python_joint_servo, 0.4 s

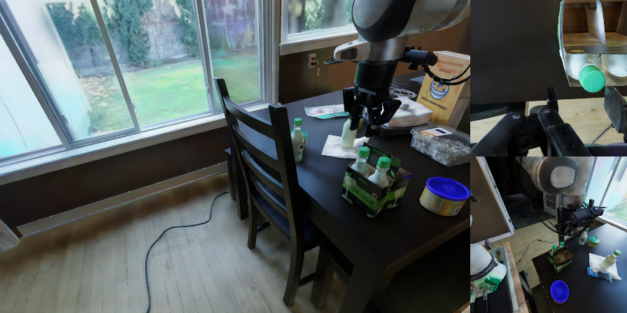R joints -12 -8 -1 -143 -1 134 -99, 441 -105 214, -1 -1 -100, -100 7 1, 44. Camera 105 394 494, 77 -33 -54, -44 -89 -8
arm.servo_j([-0.216, -0.142, -0.011, -2.493, -0.024, 2.342, -1.730])
arm.gripper.move(0.044)

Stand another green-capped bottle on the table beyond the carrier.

arm.servo_j([-0.219, -0.169, -0.023, -2.564, -0.013, 2.398, -1.763])
